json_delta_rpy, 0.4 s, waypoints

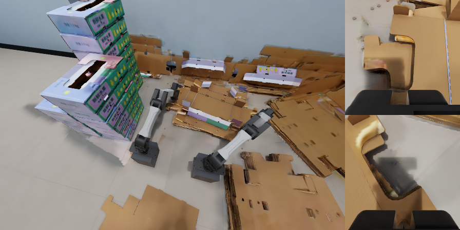R 450 -605 69, 36 -31 -88, -66 -75 0, 0. L 616 134 70, 64 -8 -77, -12 -99 0, 0. Camera -177 -25 959, 55 13 -83, 24 -97 0

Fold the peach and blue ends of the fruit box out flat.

{"right": {"position": {"x": 0.8, "y": -1.0, "z": 31.6}, "rotation": {"roll": 0.7, "pitch": 1.3, "yaw": -0.3}}, "left": {"position": {"x": 3.4, "y": 1.7, "z": 30.8}, "rotation": {"roll": 0.2, "pitch": 1.3, "yaw": 0.4}}}
